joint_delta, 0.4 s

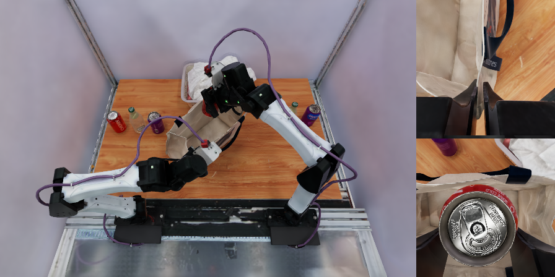R joints 42 98 107 -47 -3 -2, 340 6 316, 56 56 -61, 71 -70 0, 64. L joints -79 62 57 -40 -41 -6, 160 66 236, 74 -40 -53, -63 -68 -37, 6. Camera -184 13 970, 50 2 -87, 1 -100 -2

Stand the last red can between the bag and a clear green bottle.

R342593817269480476459 L503503495523522504494
